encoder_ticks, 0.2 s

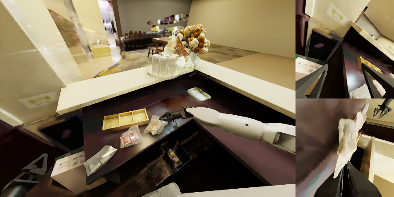R joints -27 -66 53 104 58 37 -9, 519 -171 55, 26 89 -38, -13 43 90, 11. L joints -32 15 39 -129 68 36 0, 412 477 148, 98 -4 -20, 8 -82 56, 89. Torso joints -380. Base. Head -17 42. Camera 170 42 618, 71 -22 -67, -30 -95 0
1736,1296,2649,3231,2706,2465,1948,11,1680,2224,2487,578,2824,2452,2052,89,-380,0,0,2048,1853,2524

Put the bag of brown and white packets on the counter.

1726,1277,2635,3262,2661,2478,1963,0,1680,2224,2487,578,2824,2452,2052,89,-380,0,0,2048,1853,2524
